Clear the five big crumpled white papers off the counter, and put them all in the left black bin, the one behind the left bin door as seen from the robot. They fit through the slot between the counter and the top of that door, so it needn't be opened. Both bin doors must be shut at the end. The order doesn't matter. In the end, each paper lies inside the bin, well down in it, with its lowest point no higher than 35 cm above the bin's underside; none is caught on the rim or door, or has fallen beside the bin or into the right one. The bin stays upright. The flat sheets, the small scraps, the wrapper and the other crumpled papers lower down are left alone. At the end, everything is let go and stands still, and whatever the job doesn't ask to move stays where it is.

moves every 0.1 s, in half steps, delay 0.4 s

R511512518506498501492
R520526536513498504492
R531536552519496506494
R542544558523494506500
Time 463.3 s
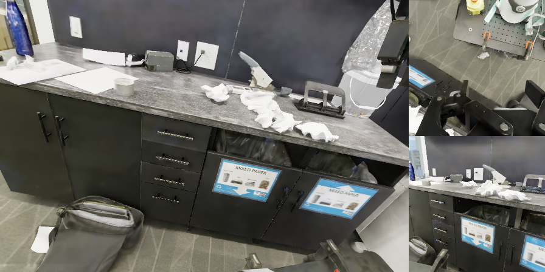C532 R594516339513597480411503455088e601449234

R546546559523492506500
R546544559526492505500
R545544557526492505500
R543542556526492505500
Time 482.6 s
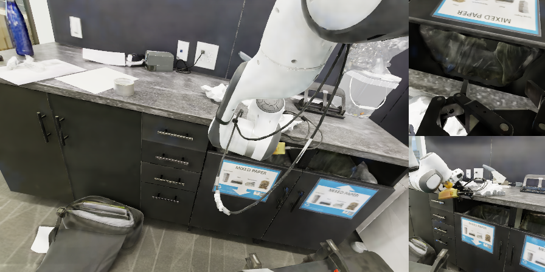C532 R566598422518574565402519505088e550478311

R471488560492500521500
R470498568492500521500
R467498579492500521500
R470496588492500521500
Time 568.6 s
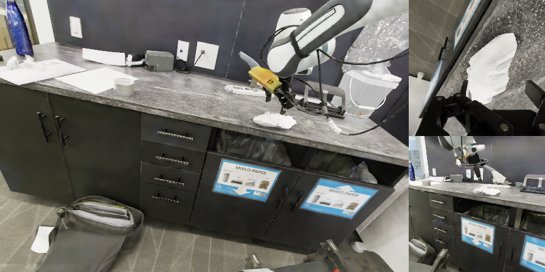C532 R586572434527593524456490589088e586462312

R499504504
R499504504
R499504504
R499504504
R499504504
R499502504
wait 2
R501498504
hold
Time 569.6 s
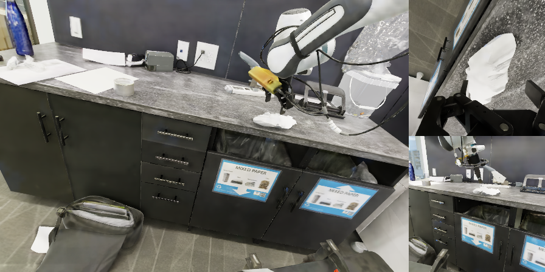C532 R586573434527593525455489589088e586462312

R503520507500502500500
R506544509500504500500
R508562510500506500500
R508572512500506500500
R506570511
R504564513
R502550511
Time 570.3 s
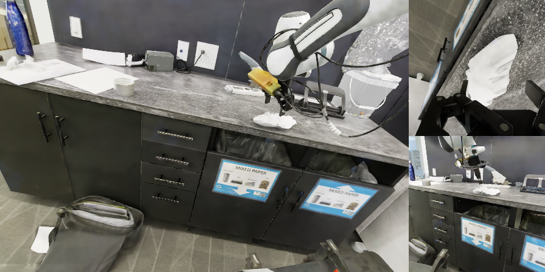C532 R586576434527593524456489589088e586463314

R502540511
R503526509
R501516508
R501508506
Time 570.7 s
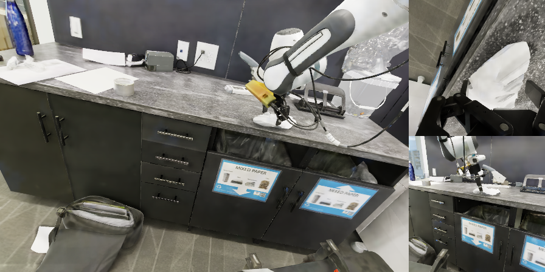C532 R587586435527593523458490590088e585468318

R499504506
R499502504
hold
R500498502500502500472
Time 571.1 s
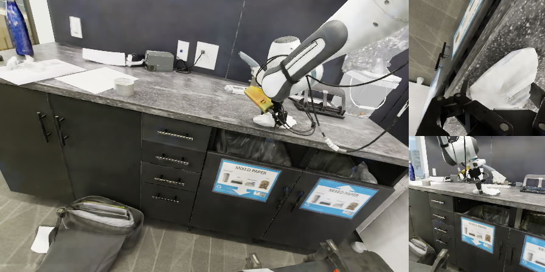C532 R588591436527593523458490590088e585470321

R500498502500502500472
R500498502500502500460
R500500500498500500460
R500500500498500500460
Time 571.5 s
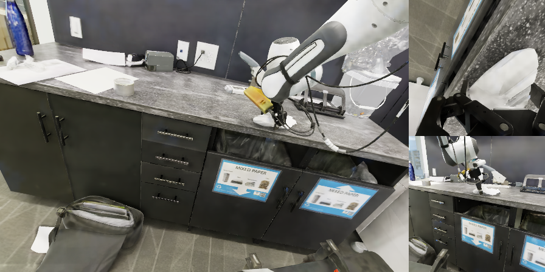C532 R588591436527593524458489590087e585471321

R500500498498500500460
R503504496498500500460
R503502496498500500460
R503502496498500500460
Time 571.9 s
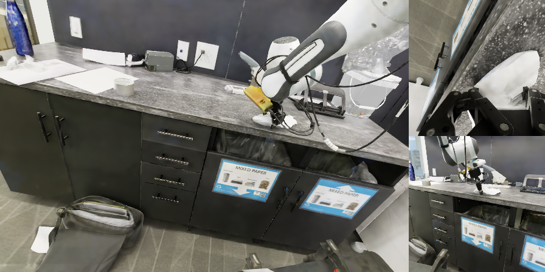C532 R587591436527593524458489590057e585471321

R503502496
R503502496
R503502496
hold
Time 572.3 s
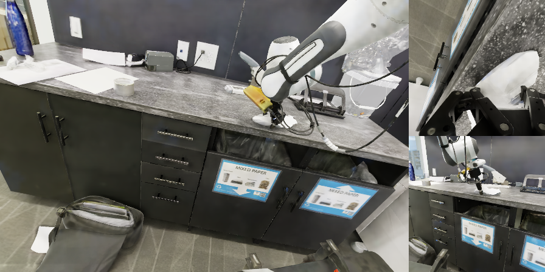C532 R587591437527593524458489590055e585471321

R501486492
R500472490
R499442482
R496414475
R494420477
R490438476
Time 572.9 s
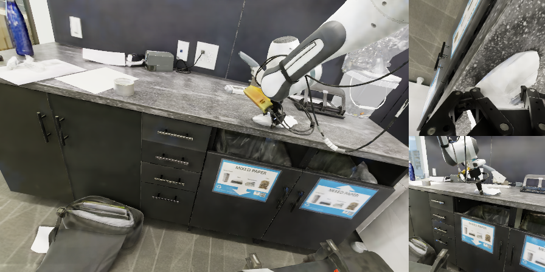C532 R588591436528593524459490590055e585470321

R488466476
R488484476
R488490477
R487490479
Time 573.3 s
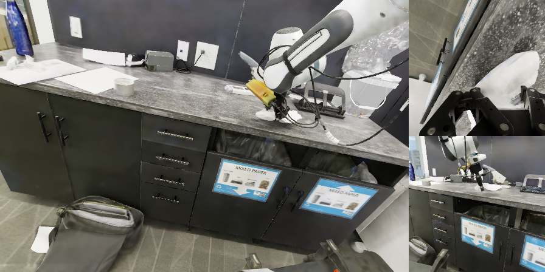C532 R589582436530593523459490591055e585468318

R489486484
R492488490
R497492495
hold
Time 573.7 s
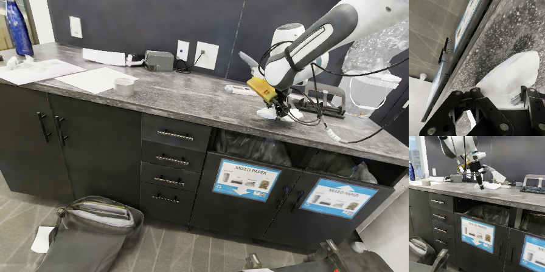C532 R589582435529593523459491591055e585466317

hold
R501504506
R501504506
R501502506
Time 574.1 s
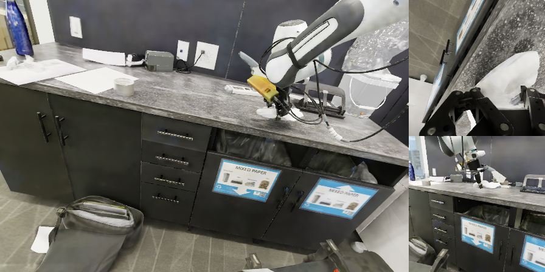C532 R587580432528593523458490590054e585464315

R503502507
R503504505
R501504504
R501504504
